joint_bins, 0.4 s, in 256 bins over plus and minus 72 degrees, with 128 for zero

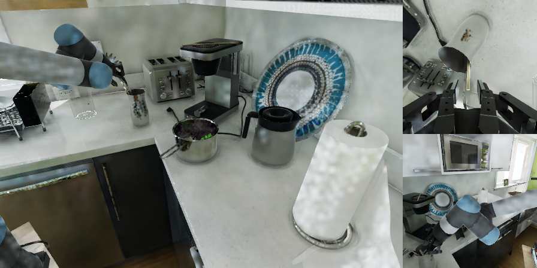R joints -138 -84 107 -156 -84 140, 377 551 225, 43 52 -73, -90 22 -37, 30. Camera 354 -481 540, 30 80 -52, 93 -37 -2

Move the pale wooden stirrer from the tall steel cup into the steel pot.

129 135 126 123 127 129 65
